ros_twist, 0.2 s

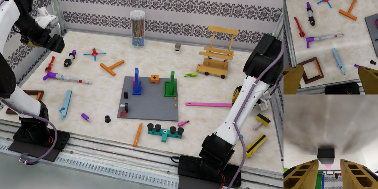R 323 -401 20, -10 51 -85, -98 -18 1, 36. L 232 333 249, 41 -7 -91, -17 -98 0, 92. Camera -433 -181 755, 69 17 -70, 23 -97 -1

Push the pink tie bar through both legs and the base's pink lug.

right_twist: {linear: {x: -0.001, y: 0.000, z: -0.001}, angular: {x: 0.00, y: 0.00, z: 0.00}}
right_gripper: {position: 0.035}
left_twist: {linear: {x: 0.000, y: 0.000, z: 0.000}, angular: {x: 0.00, y: 0.00, z: 0.00}}
left_gripper: {position: 0.093}
